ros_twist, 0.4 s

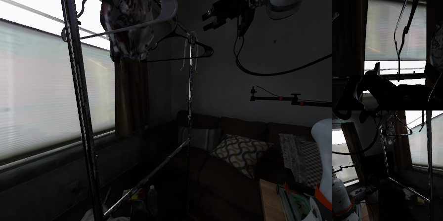R 468 -63 1114, 93 22 -29, -23 97 -1, 89. Camera 261 508 806, 59 -79 -18, -80 -60 -1

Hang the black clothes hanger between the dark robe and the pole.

twist: {linear: {x: 0.077, y: 0.029, z: -0.008}, angular: {x: -0.03, y: 0.20, z: 0.02}}
gripper: {position: 0.059}
